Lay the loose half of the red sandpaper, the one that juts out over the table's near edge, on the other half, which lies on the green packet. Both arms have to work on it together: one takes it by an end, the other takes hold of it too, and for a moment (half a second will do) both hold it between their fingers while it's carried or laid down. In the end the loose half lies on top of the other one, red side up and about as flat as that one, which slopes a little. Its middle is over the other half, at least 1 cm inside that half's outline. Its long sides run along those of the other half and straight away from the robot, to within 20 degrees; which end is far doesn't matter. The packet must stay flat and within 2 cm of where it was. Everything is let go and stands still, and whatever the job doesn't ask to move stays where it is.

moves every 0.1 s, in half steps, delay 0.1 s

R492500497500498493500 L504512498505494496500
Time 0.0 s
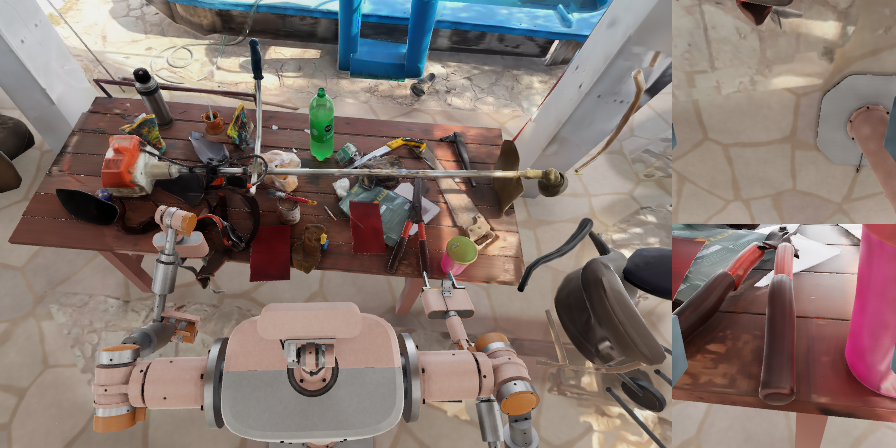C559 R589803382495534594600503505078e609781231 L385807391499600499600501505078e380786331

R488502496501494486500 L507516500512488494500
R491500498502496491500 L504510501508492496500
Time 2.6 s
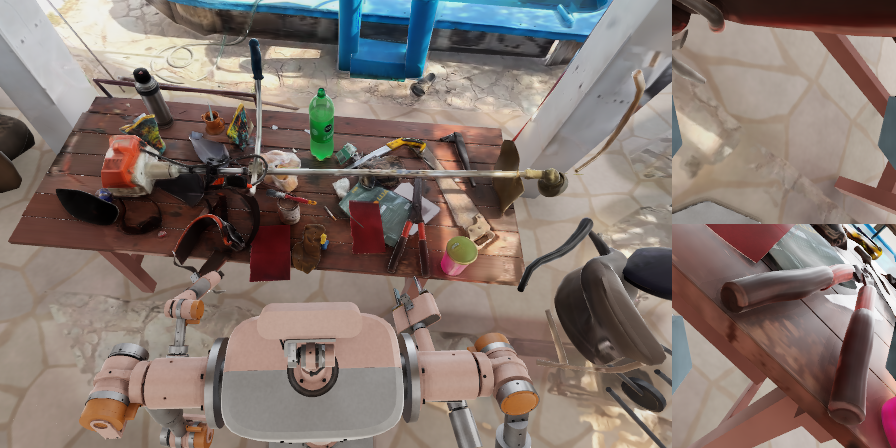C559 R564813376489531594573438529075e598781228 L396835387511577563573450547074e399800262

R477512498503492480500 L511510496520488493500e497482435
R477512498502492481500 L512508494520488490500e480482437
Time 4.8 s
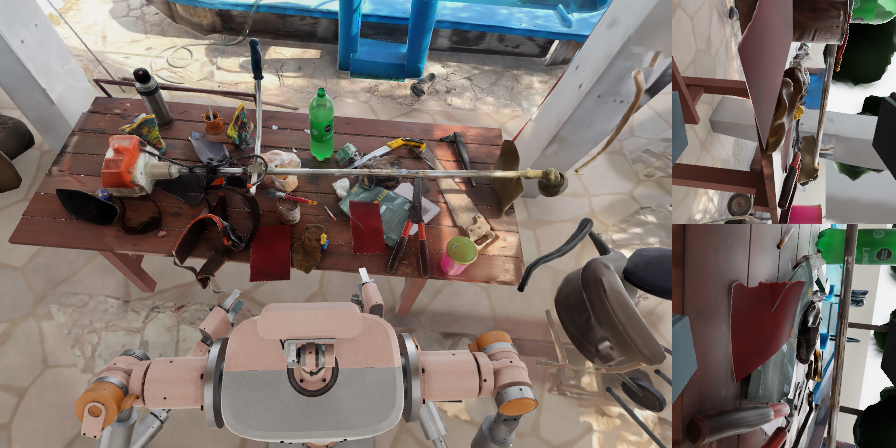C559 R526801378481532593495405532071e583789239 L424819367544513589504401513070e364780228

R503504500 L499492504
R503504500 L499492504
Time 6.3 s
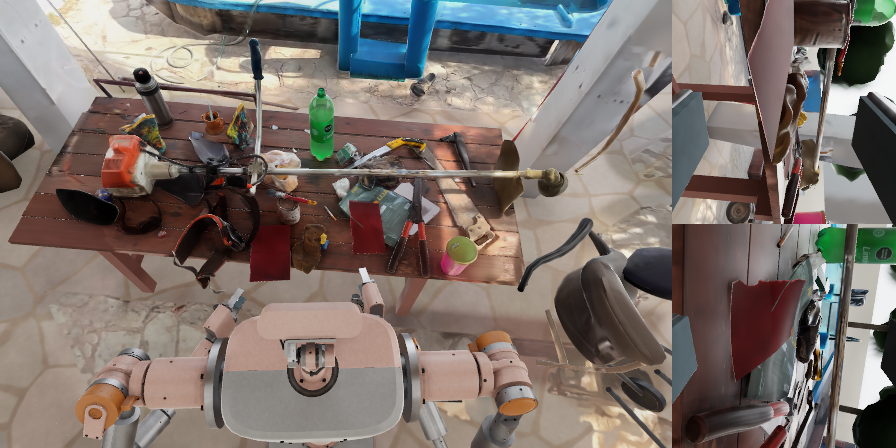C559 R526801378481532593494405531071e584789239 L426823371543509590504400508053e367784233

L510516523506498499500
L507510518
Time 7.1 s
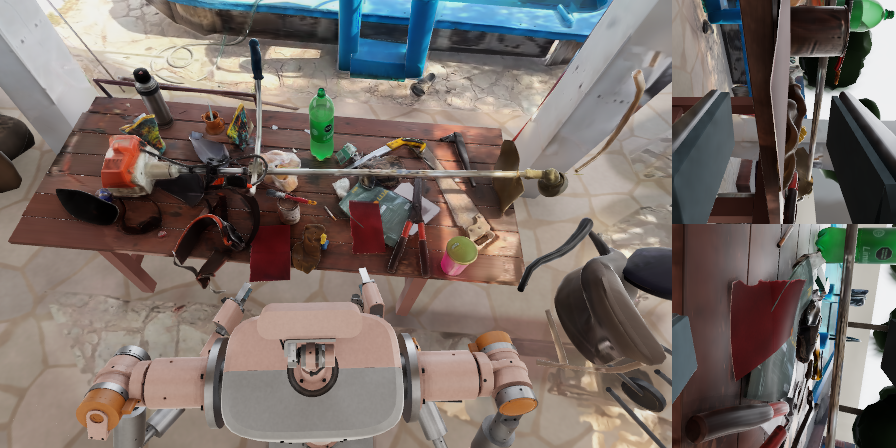C559 R526801378481532593494405531071e584789239 L429828380541501591502400500034e372791242

L511504526504498498486
L511502528506498499500
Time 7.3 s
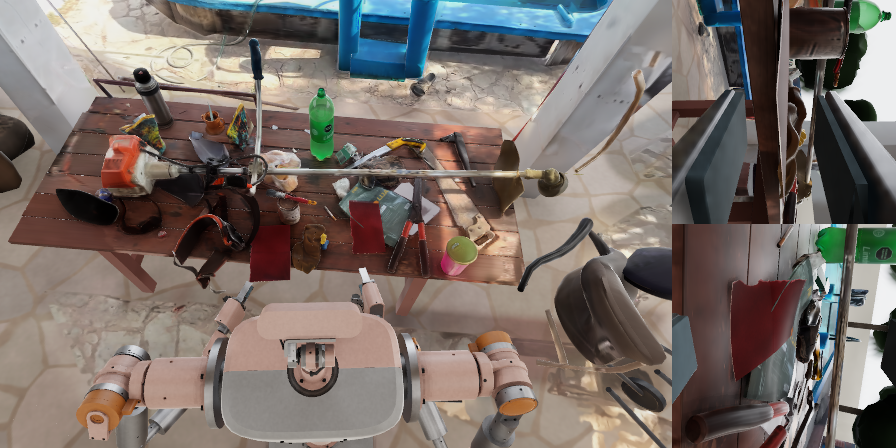C559 R526801378481532593494405531071e584789239 L430829382540499592502400498023e374792245

L511502526507498498500
L510502520
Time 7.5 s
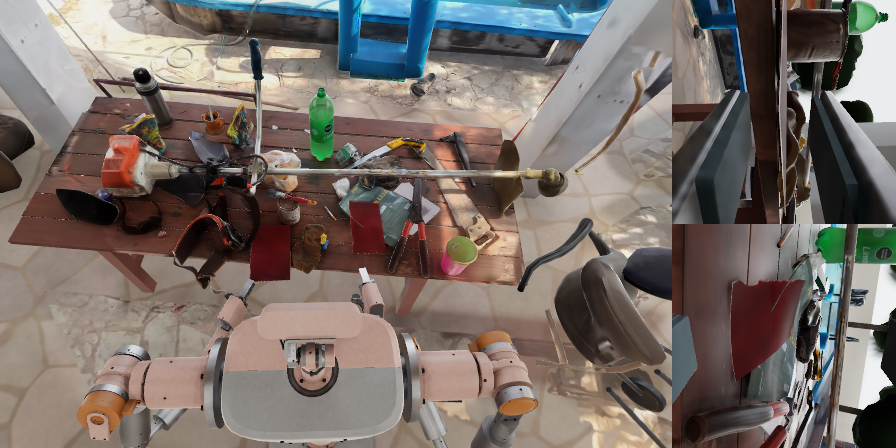C559 R526801378481532593494405531071e584789239 L431829385539497592502400496021e376794247

L509500522
L511498526
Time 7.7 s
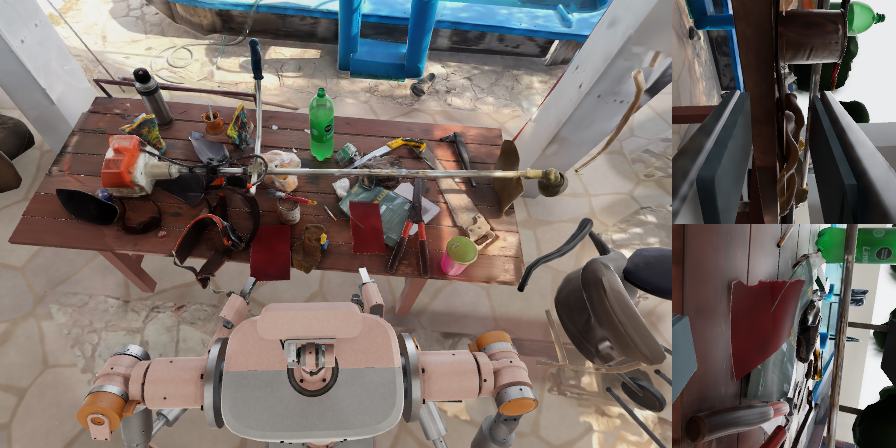C559 R526801378481532593494405531071e584789239 L432829387539495592501400495021e377795249

L509498522
L506498509500498500479
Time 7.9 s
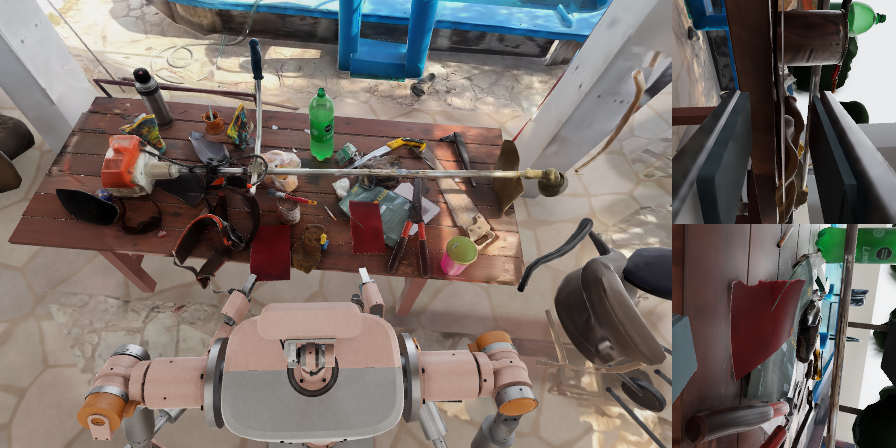C559 R526801378481532593494405531071e584789239 L433829389539495592501400494021e378796251

L502500501500498500479
hold
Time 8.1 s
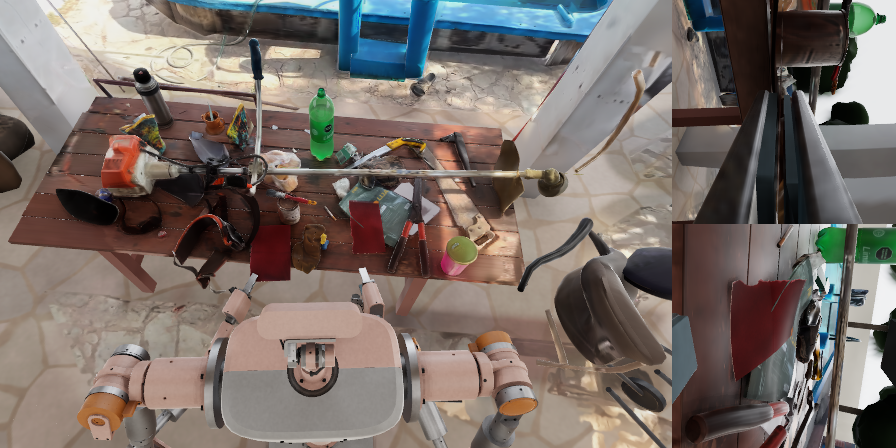C559 R526801378481532593494405531071e584789239 L434828390539495592501400494002e379796252

hold
hold
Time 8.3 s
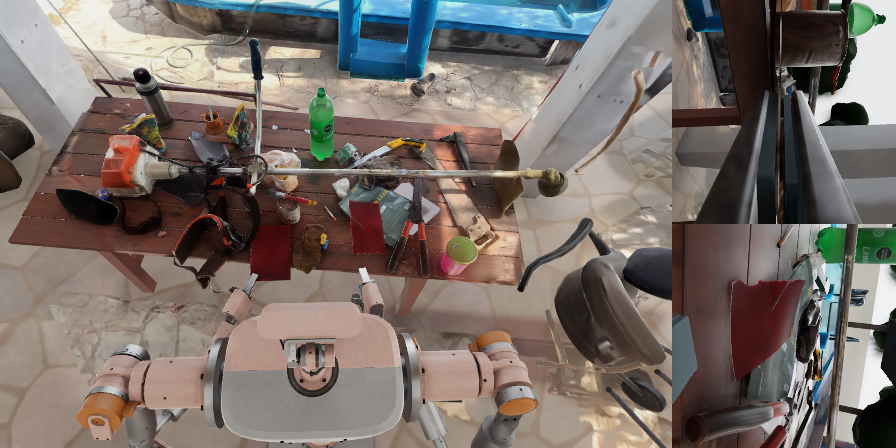C559 R526801378481532593494405531071e584789239 L434828390538495592501400494001e379796252

L502488494
L504476488
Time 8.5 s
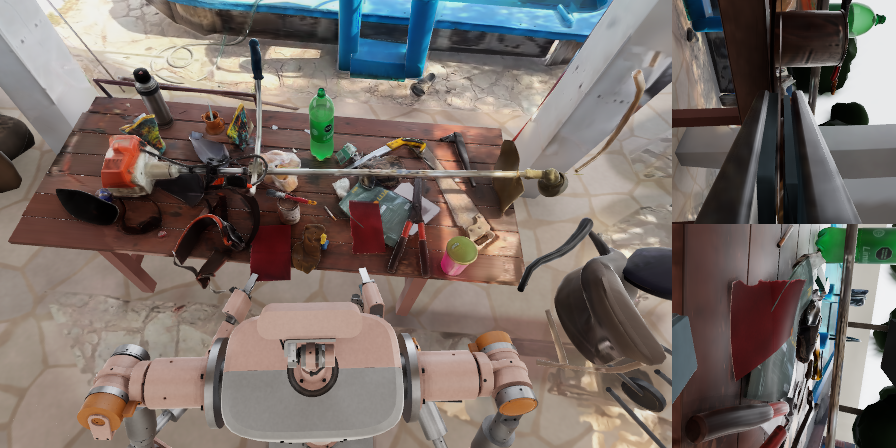C559 R526801378481532593494405531071e584789239 L434828390538495592501400494001e379796251

L523448480500494500499
L540424473500488500499
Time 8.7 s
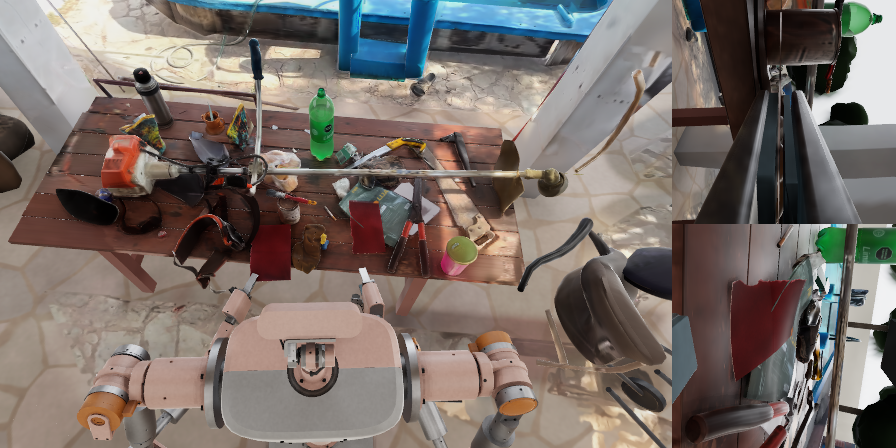C559 R526801378481532593494405531071e584789239 L435825389538495593502400494001e381795248

L558420479500480497499
L570428487498476496499
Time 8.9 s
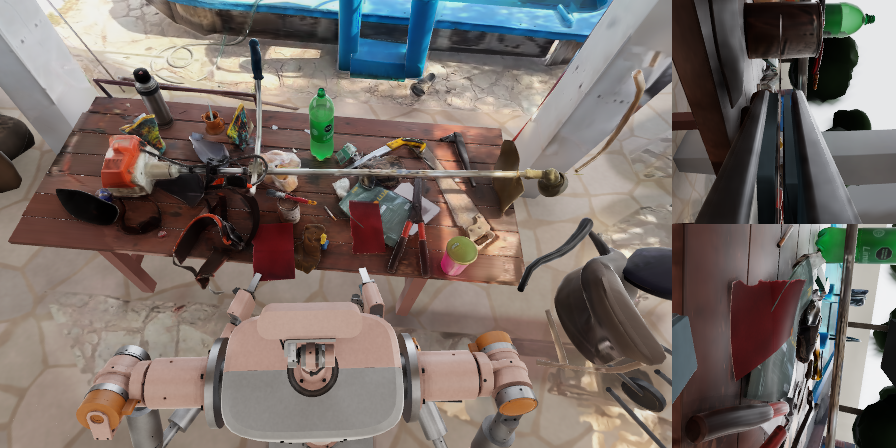C559 R526801378481532593494405531071e584789239 L439819387535496594502400495001e388794243

L578432493499472494499
L581436496501468496499
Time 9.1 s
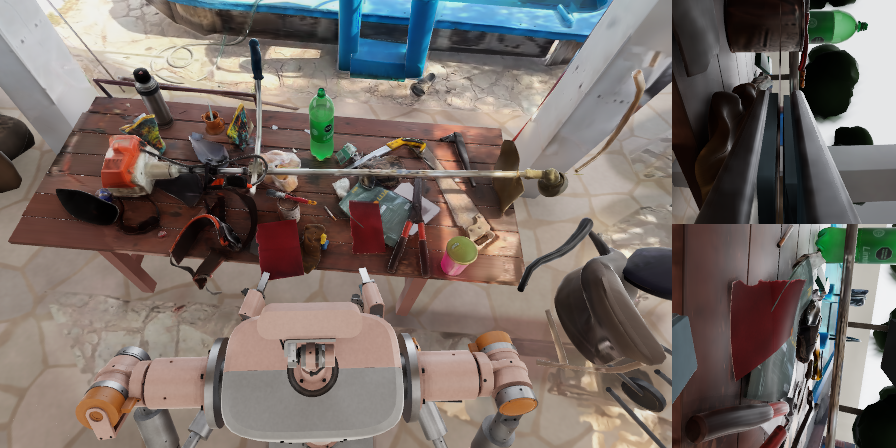C559 R526801378481532593494405531071e584789239 L449810385525496597503400496001e409790236

L566450495499472494499
L564458491496478489499
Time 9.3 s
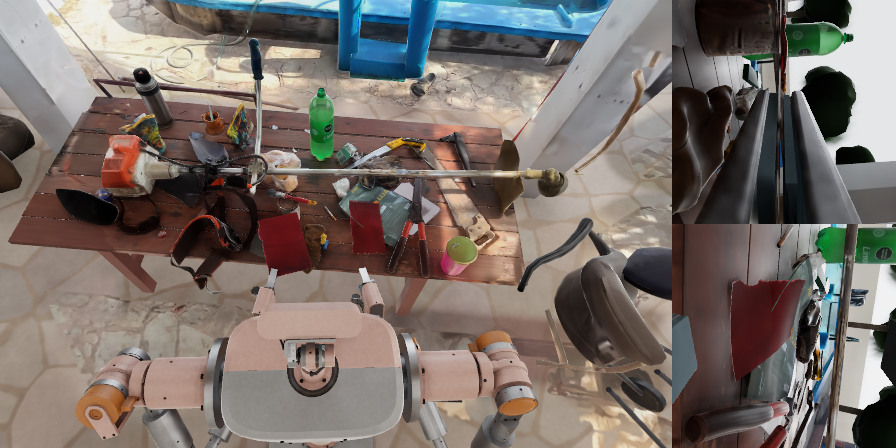C559 R526801378481532593494405531071e584789239 L455804385515495599506400494001e421787235

L544476491496488489499
L517492498497498490499e492506507
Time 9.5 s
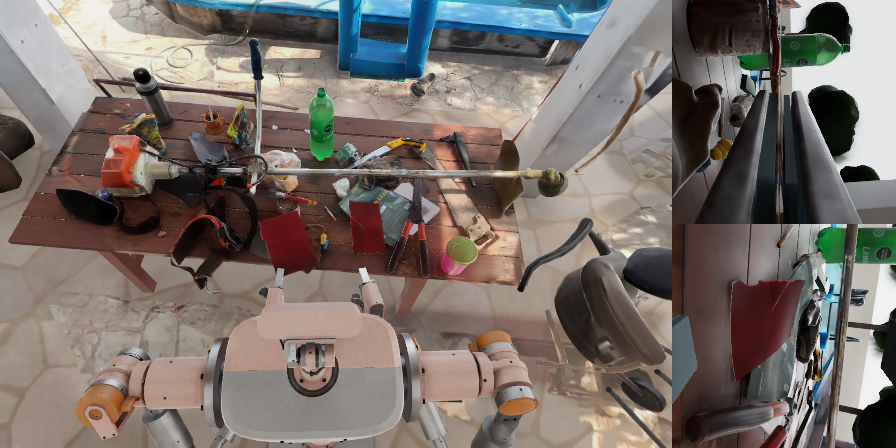C559 R526801378481532593494405531071e584789239 L460801384508496600506400495001e422787235

hold
hold
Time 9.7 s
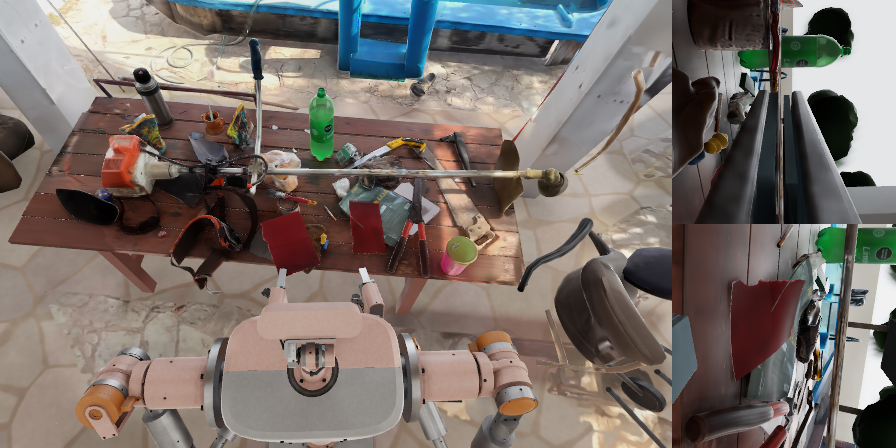C559 R526801378481532593494405531071e584789239 L462801383507497600502400497001e422788235

hold
hold
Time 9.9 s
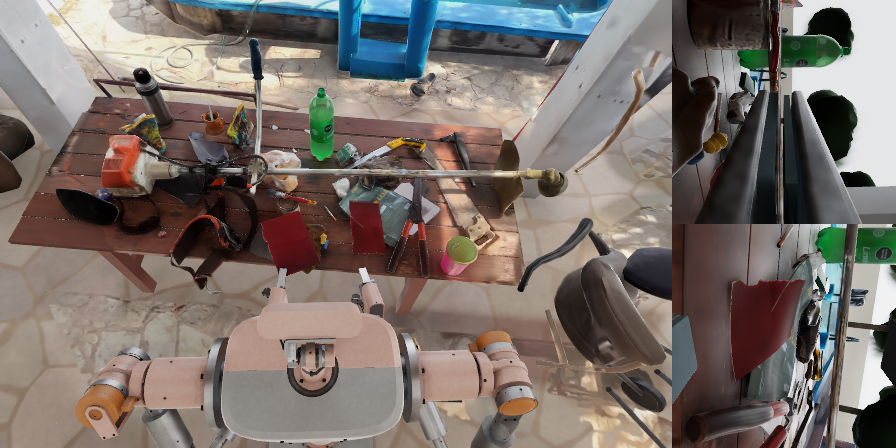C559 R526801378481532593494405531071e584789239 L462800383507497600502400497001e421788236

R483500500502498501500
R465500496503496502500
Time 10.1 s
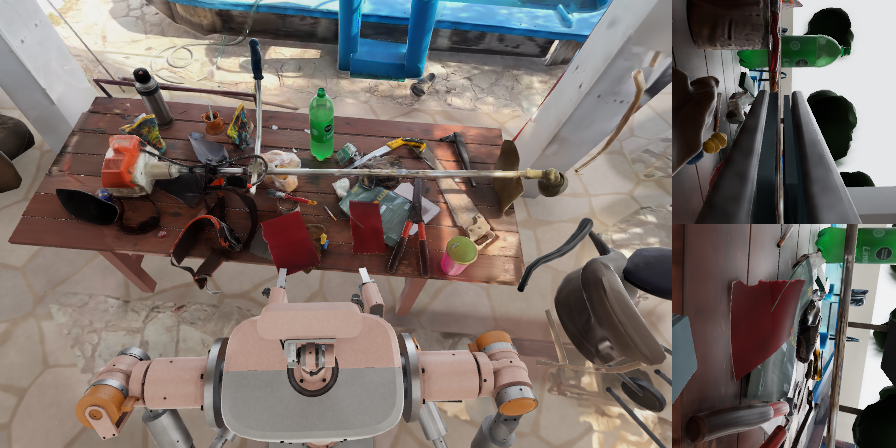C559 R526801378481532593494405531071e583789239 L462800383507497600501400497001e421788236

R449498494506492502500
R436498495509490504500
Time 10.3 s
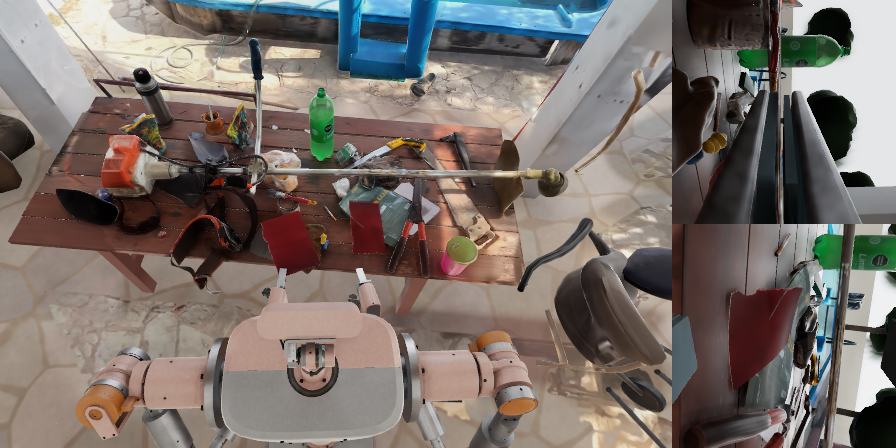C559 R522801377479530593494405529071e582789238 L462800383507497600501400497001e421788236

R432500494511488506500
R432500494509488504500e493508512
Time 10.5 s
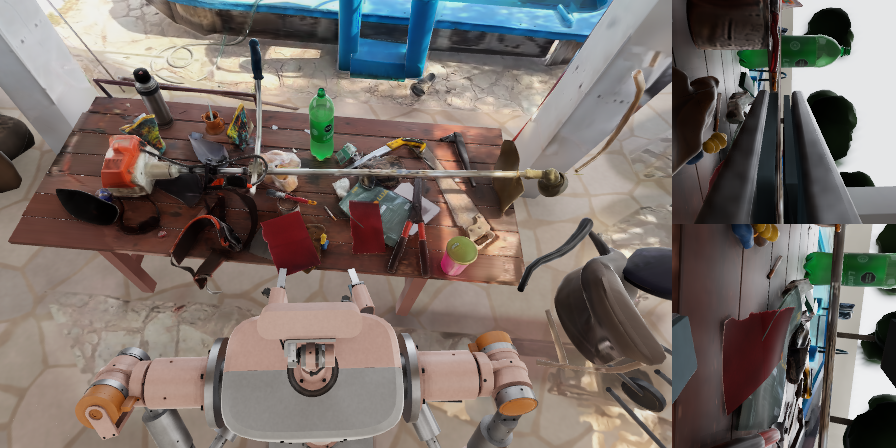C559 R516800377475526593494403525071e580789238 L462800383507497600501400497001e421788236

R434500495512486504492e497510518
R431496498515484504492
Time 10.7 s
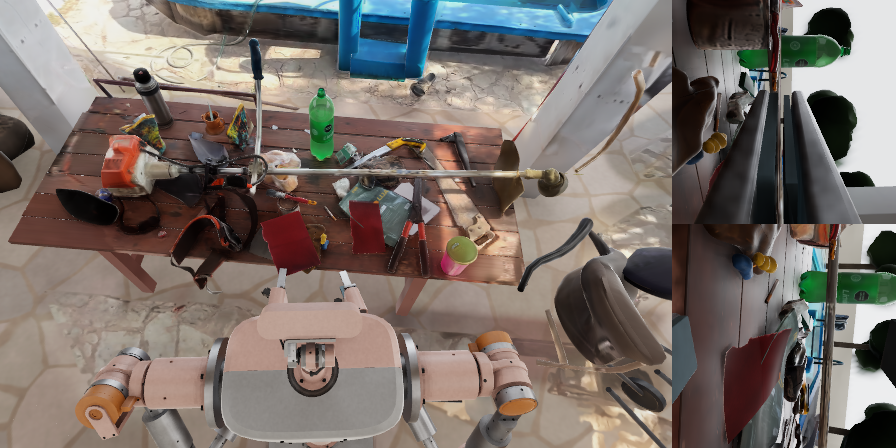C559 R509801376470523593495403522068e579789239 L462800383507497600501400497001e421788236

R433500499514484505488
R433498502515482506490
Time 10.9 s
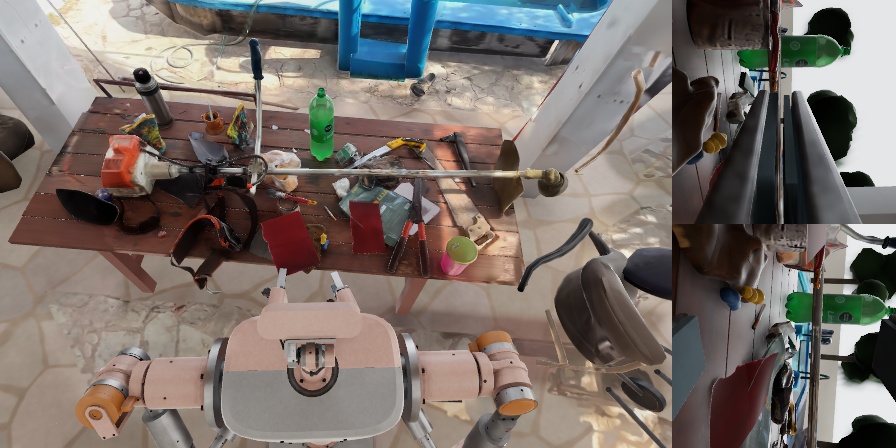C559 R503801376466518592495402518064e578790240 L462800383507497600501400497001e421788236

R434500505518480506485
R436500509520478507487
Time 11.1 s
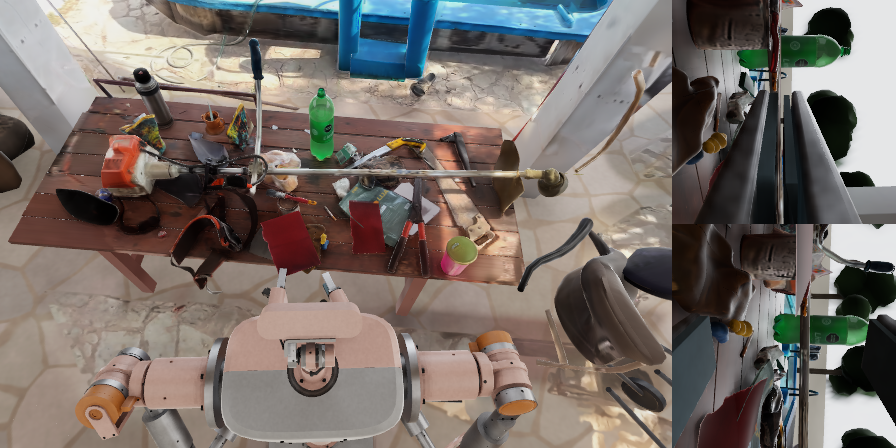C559 R494800376457510590497401510052e577791243 L462800383507497600501400497001e421788236

R441500515520478507485e495520546
R450500523518480506488
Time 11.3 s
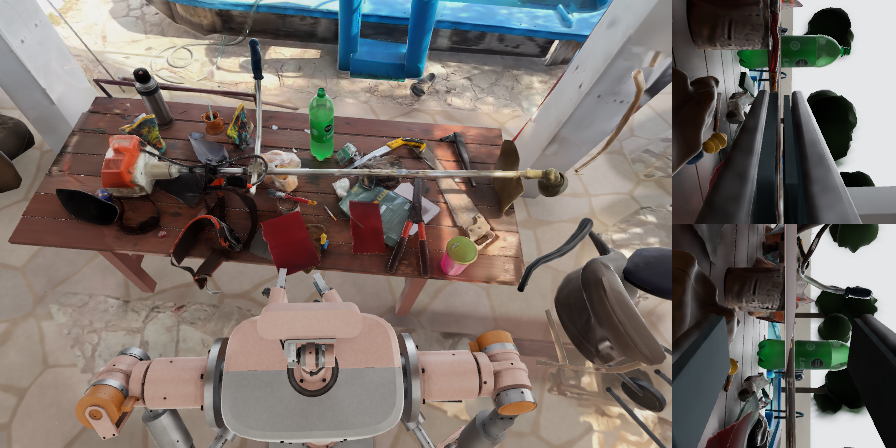C559 R487800377450502586500400502041e576793247 L462800383507497600501400497001e421788236

R471500516509488504500
R480500517503496502491
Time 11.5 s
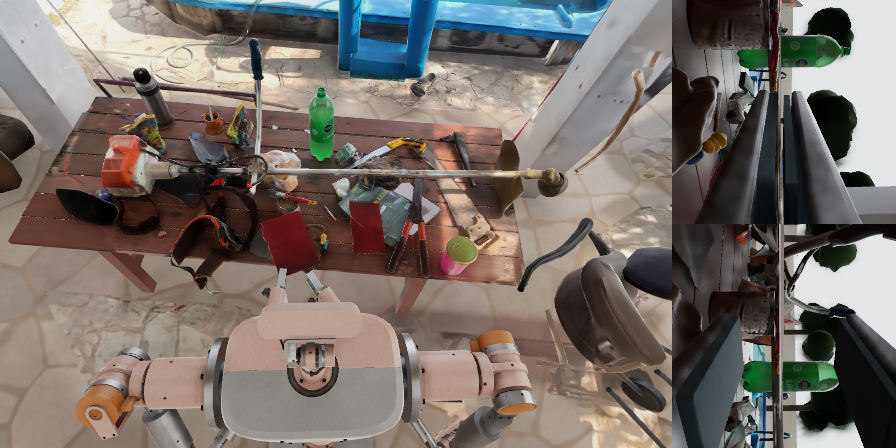C559 R483800378445497583501400497035e576795251 L462800383507497600501400497001e421788236

R479498522502500501491
R479498522
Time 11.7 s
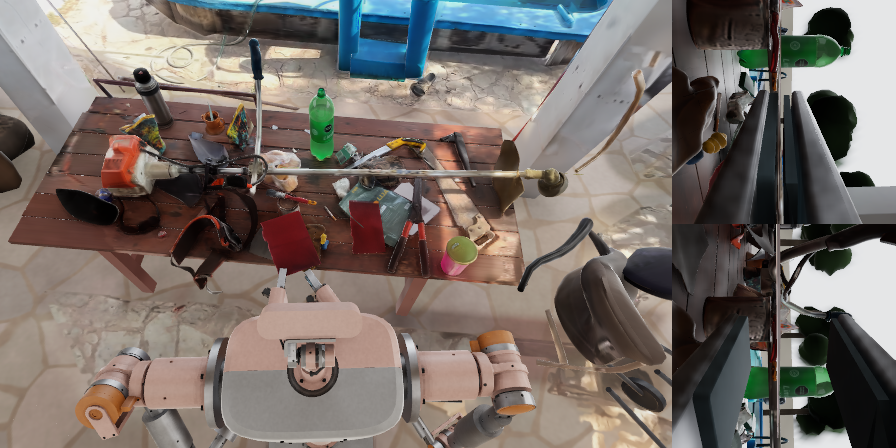C559 R481800381444495583502400496028e574796255 L462800383507497600501400497001e421788236

R481496518
R486498515
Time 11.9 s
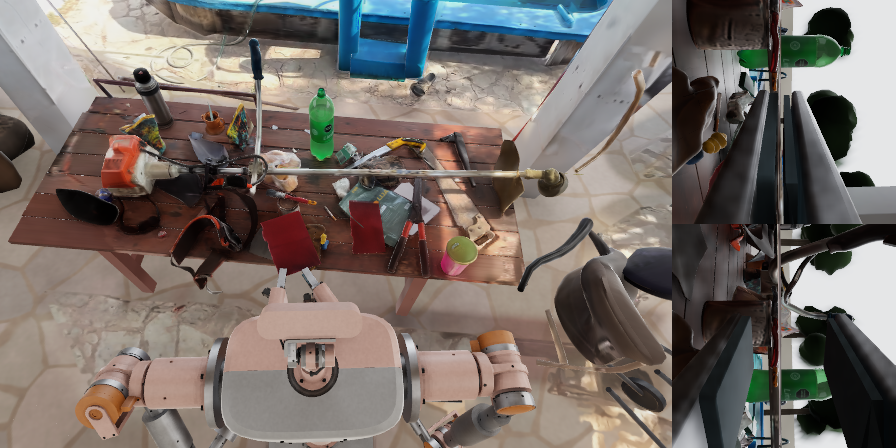C559 R479800383444495583503400496027e572796256 L462800383507497600501400497001e421788236

R490500513
R492500511
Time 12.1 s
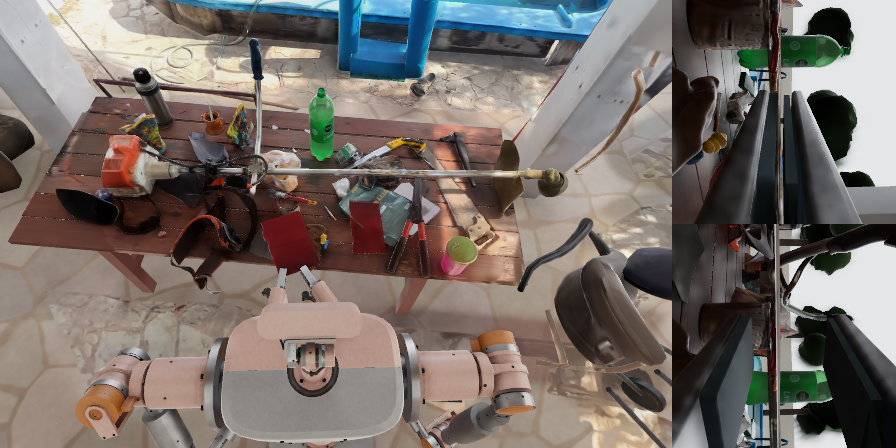C559 R478800384444495583503400496027e571796257 L462800383507497600501400497001e421788236

R493498510
R493498510
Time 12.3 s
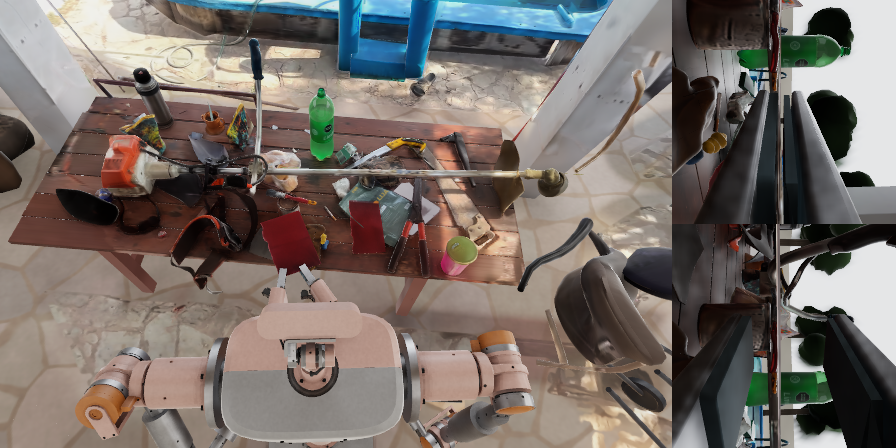C559 R477800385444495583503400496026e570797259 L462800383507497600501400497001e421788236

R493500510
R495500506
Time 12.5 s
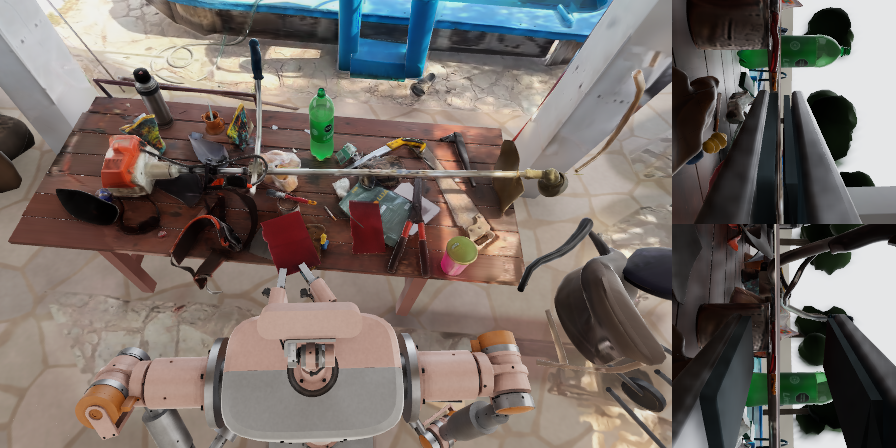C559 R476800386444495583503400496026e570797260 L462800383507497600501400497001e421788236

R498500503
hold
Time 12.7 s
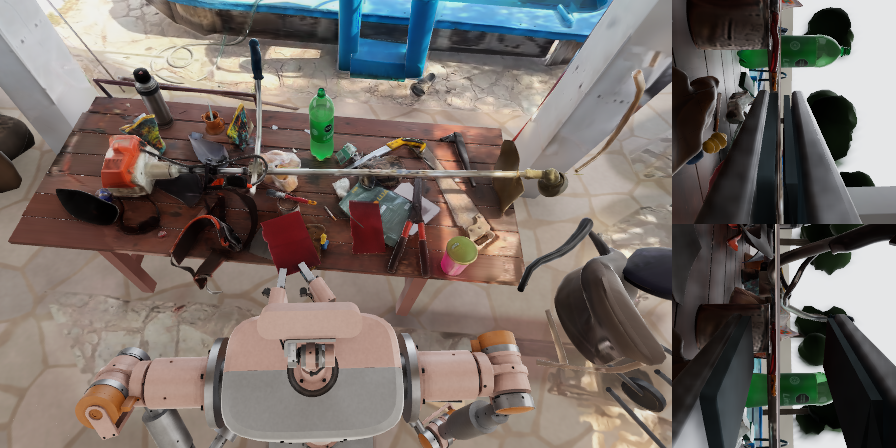C559 R476800387444495583503400496026e569797261 L462800383507497600501400497001e421788236

hold
hold
R498500499500500500474
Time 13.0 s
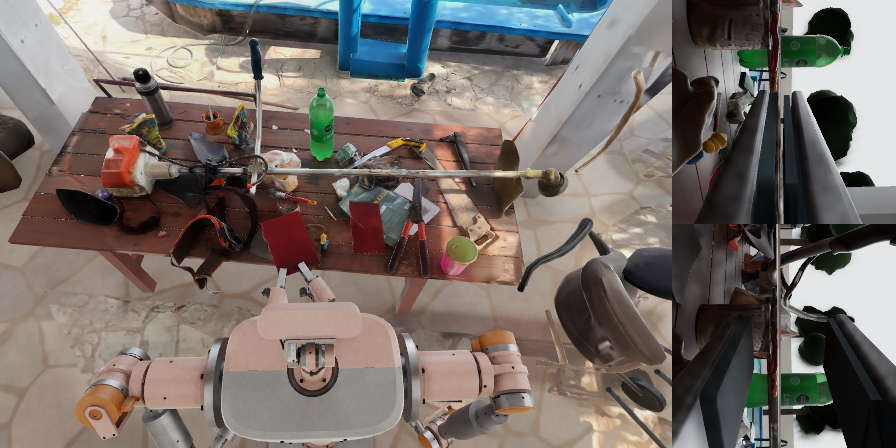C559 R476800387444495583503400496026e569797261 L462800383507497600501400497001e421788236

R498500499500500500474
R500498500500500500495
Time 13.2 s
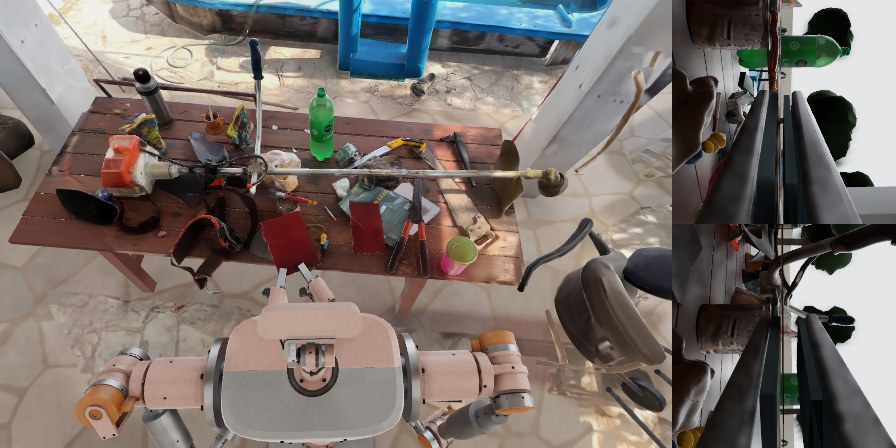C559 R476800387444495583502400496006e569797261 L462800383507497600501400497001e421788236

hold
hold
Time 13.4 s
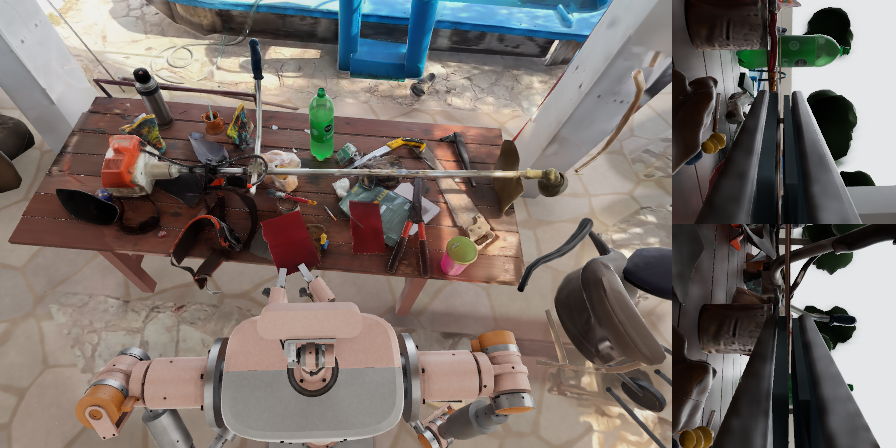C559 R476800387444496583502400496001e569797261 L462800383507497600502400497001e421788236

hold
R507496500 L506496502501502498499
R513492502500504500500 L513492502501504498499
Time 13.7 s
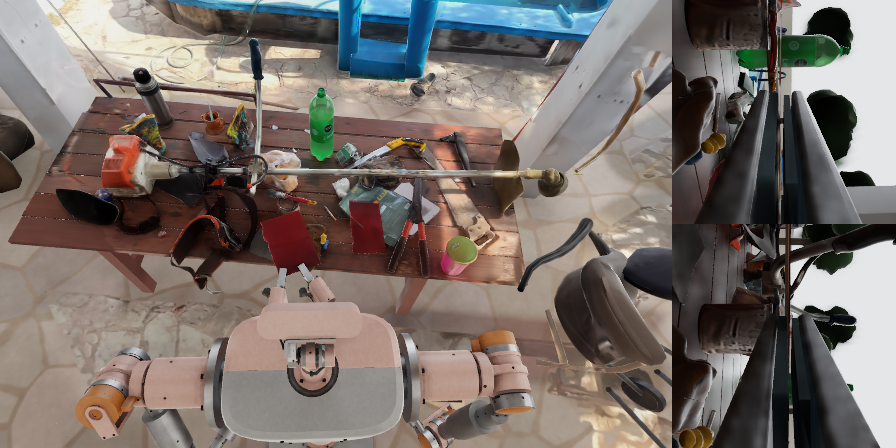C559 R476800387444496583502400496001e569797261 L462800384507497600502400496001e421788236

R520484503499506502500 L521486506500506500499
R529482504499508502500 L527484508500508500499e485512516
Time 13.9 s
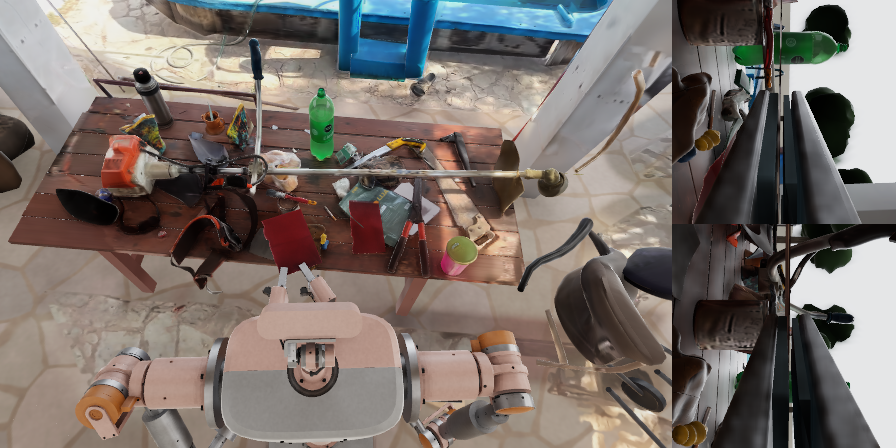C559 R477799387445495584502400496002e570797260 L463799384509496600501400496001e421788236

R530480503499508502500 L528482509500508500499e480516520
R530480503500508500500 L530480507500508500499
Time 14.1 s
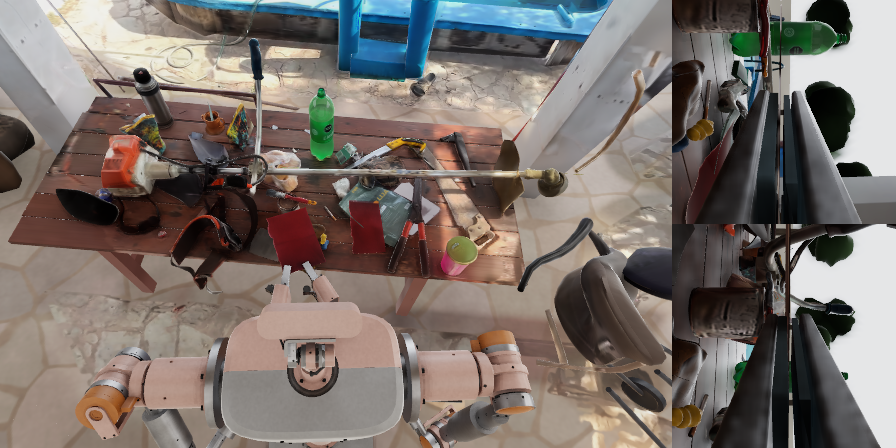C559 R480797388448496585502400496002e570797259 L466797385511496599501400496001e420789238

R532478504500508500500 L531480506500508500499
R533480502500510500500 L531480506500508500499e502506511
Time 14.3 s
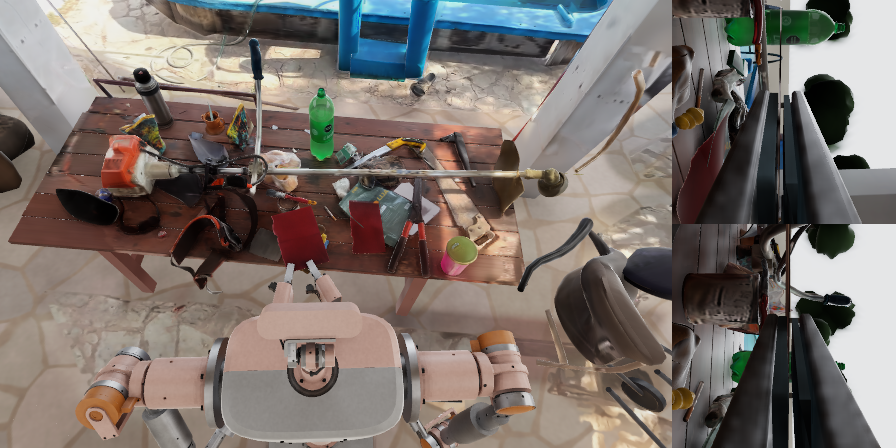C559 R484795388450496587501400496002e570796257 L469794386515496599501400496001e420790239

R532482501499508502500e492490477 L530480507500508500499e494510515
R529482502499508502500 L528482506501508498499
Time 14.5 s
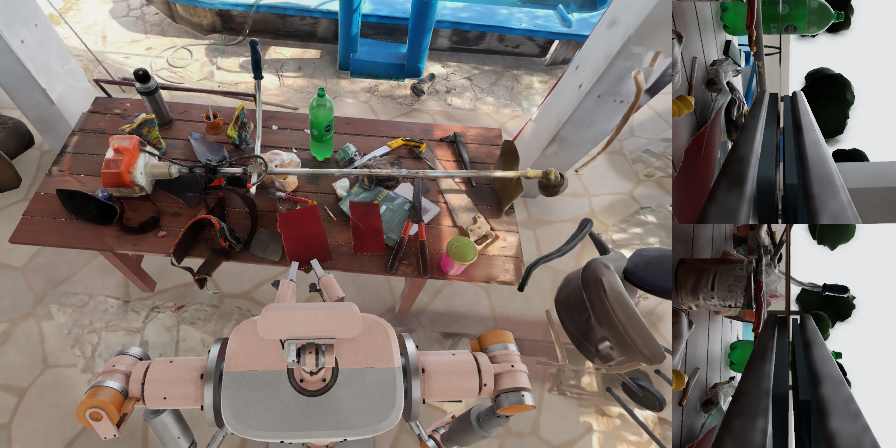C559 R487793388453496588501400496002e570795255 L473793386517496598501400496001e421790240

R524484501500508503500e493492482 L524484505500506500540
R523486500499506502500 L522486504500506500540
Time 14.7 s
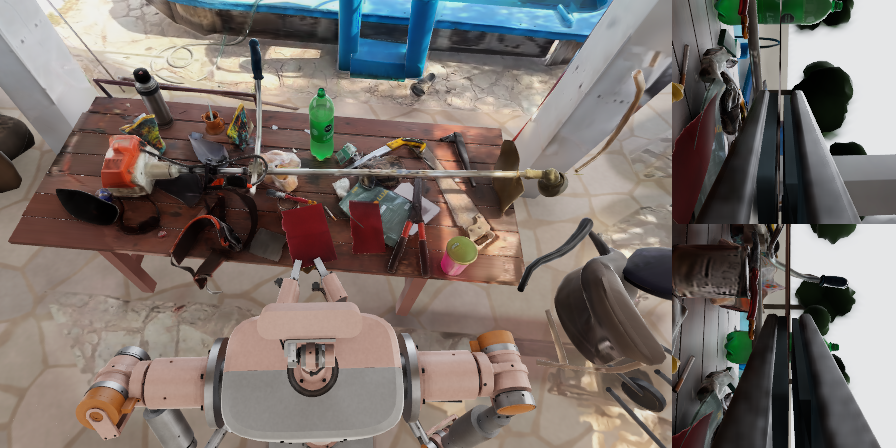C559 R490791389456495589500400495002e570795253 L476791387520496598501400496010e421791241

R514494501e504500495 L512492501500504500523e494506508
R504498501 Le491506506
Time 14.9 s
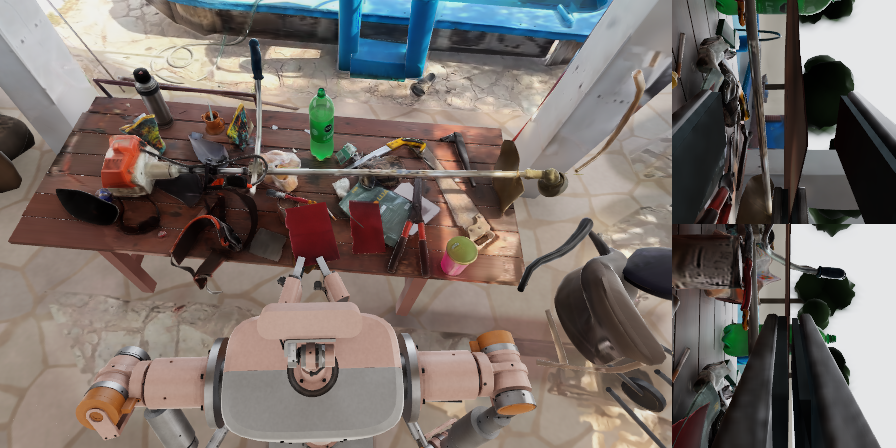C559 R492789389457495590502400496002e569794252 L478790387522496597500400496041e422791242

hold
hold
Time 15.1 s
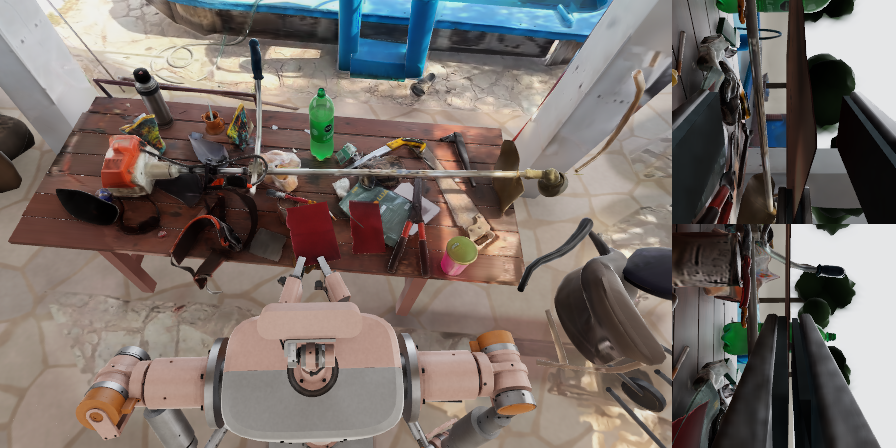C559 R492789389458495590503400496002e569794252 L478790387523497597501400496042e421791242

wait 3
R519500502500504500500
R535502504500506500500
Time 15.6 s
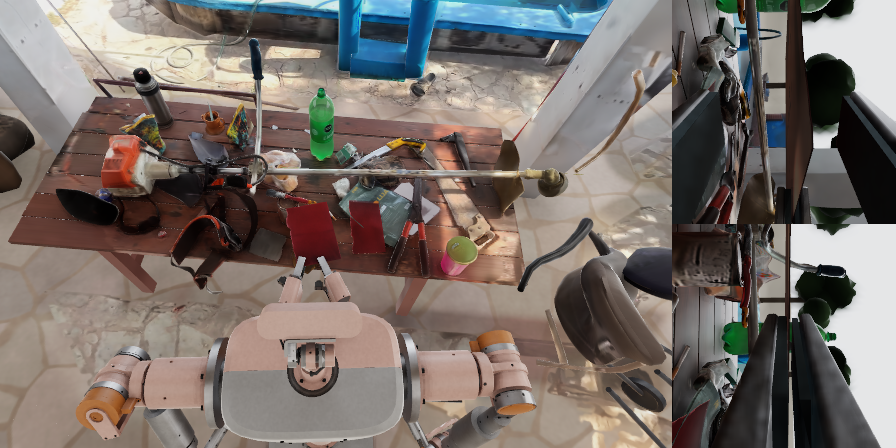C559 R493789389458495591502400496002e569794252 L478790387523497597501400496042e421791242

R554508508498510499500
R567510511498512499500
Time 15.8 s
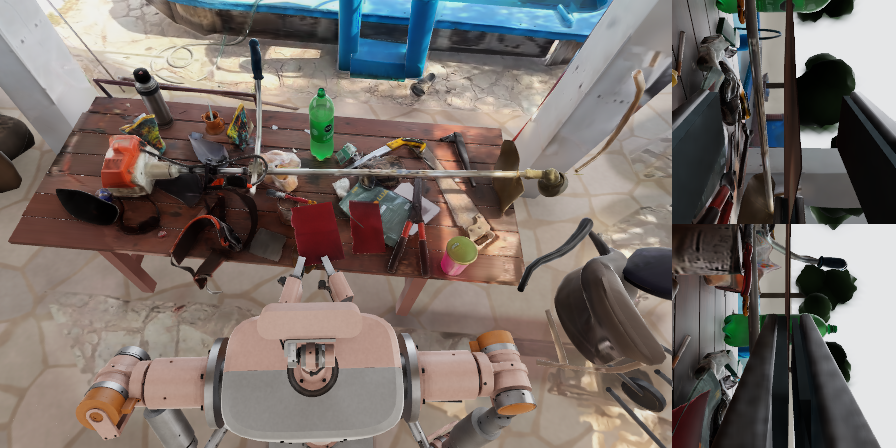C559 R497789389460496592502400496002e570793250 L478790387523496597501400496042e421791242

R547508508497508500500
R546512512497506500500
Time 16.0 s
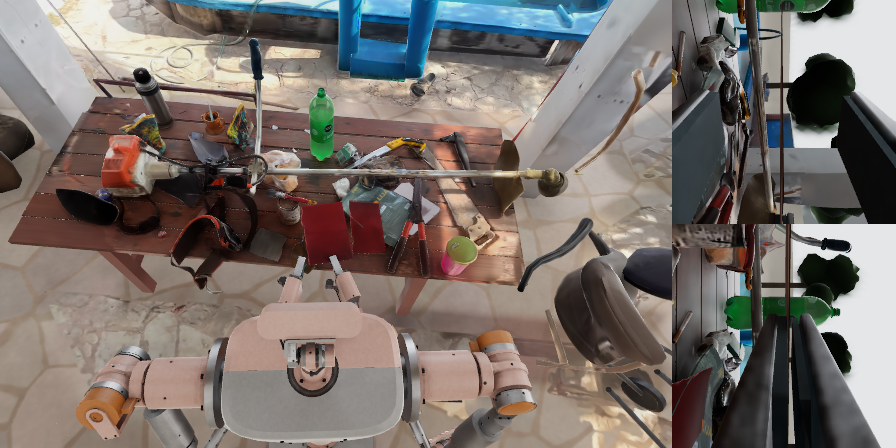C559 R503790390464497593501400497002e570793249 L478790387523497597501400496042e421791242

R560516517498508499500
R546514512498508499500
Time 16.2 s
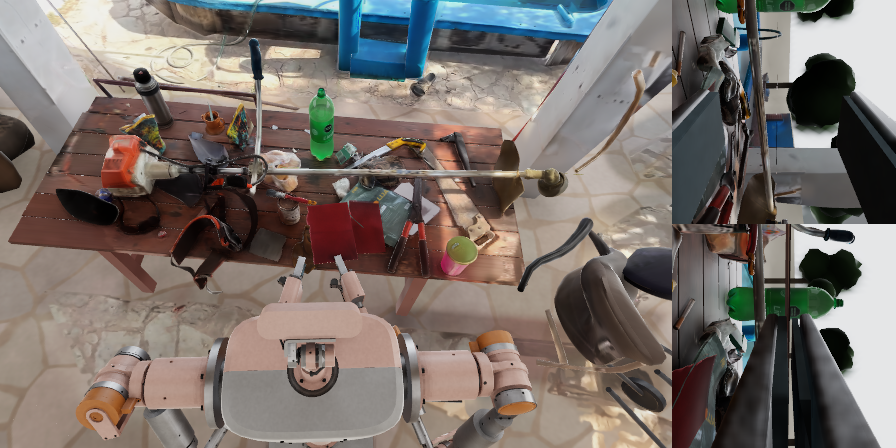C559 R508791392466497594501400498002e572793248 L478790387523497597501400496042e421791242

R543516512497506500500
R556524519497508500500
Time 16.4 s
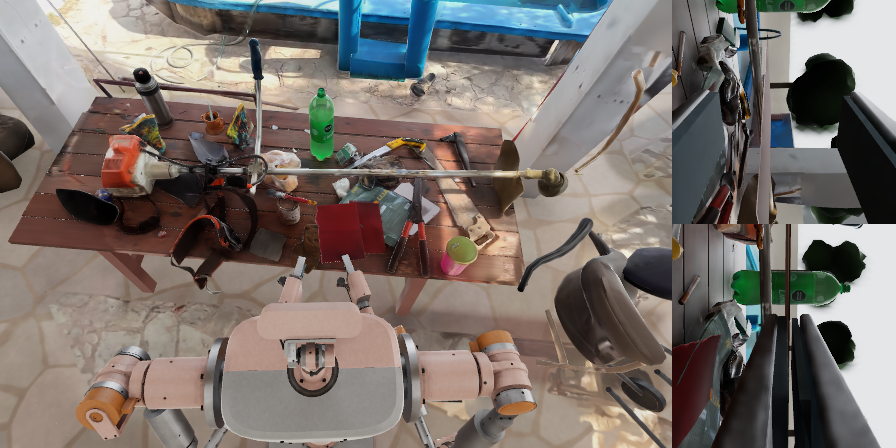C559 R513794393469498595501400499002e573793248 L478790387523496597501400496042e421791242

R542518517500506500500
R540522517500506500500
